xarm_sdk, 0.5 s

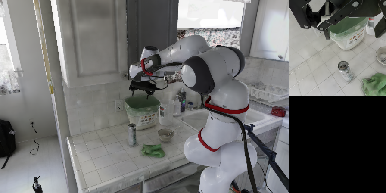R 605 4 589, 42 -3 -91, -56 -80 -23, 89. Camera -382 548 995, 81 -48 -34, -51 -86 0
arm.set_servo_cartesian([605.4, 3.6, 589.2, -165.7, -20.6, -40.0])
arm.set_gripper_position(848)

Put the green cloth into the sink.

arm.set_servo_cartesian([596.2, -28.8, 525.3, -168.2, -14.8, -44.3])
arm.set_gripper_position(850)
